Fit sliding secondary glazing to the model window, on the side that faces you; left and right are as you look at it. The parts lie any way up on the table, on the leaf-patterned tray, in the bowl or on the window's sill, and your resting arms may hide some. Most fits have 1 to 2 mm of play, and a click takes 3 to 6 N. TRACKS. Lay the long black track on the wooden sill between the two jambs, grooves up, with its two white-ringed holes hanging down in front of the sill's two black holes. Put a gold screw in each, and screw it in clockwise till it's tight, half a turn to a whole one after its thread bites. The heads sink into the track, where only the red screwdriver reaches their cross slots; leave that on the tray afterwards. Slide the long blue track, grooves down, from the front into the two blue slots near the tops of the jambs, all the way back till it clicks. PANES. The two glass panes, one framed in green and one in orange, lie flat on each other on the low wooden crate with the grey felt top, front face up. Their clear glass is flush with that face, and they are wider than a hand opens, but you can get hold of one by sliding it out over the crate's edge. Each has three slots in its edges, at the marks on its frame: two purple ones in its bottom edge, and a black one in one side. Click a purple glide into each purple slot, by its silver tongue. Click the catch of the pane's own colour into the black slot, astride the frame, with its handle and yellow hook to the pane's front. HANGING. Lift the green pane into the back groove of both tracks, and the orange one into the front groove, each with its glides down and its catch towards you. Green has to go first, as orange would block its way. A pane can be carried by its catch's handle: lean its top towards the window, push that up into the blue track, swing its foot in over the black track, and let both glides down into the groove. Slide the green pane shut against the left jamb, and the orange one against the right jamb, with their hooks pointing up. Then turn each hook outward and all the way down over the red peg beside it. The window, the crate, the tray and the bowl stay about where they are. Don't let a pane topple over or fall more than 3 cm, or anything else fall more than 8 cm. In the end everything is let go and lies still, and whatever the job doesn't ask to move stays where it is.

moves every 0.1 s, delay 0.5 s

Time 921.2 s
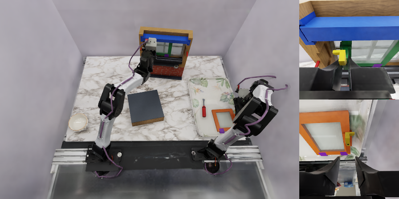C560 R639721346503600501600497503037 L504674445511493599599500489012

L501515501495500502490
L501513501495500502490
L500510500496500501490
L500506500497500500490
L500505500
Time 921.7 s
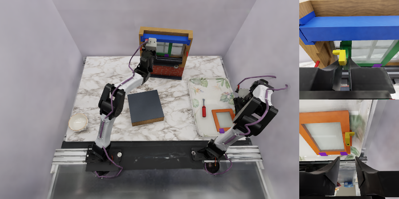C560 R639721346503600501600497503037 L505674445511493599599501489012

L500504500
L500504500
L500504500
L500504500
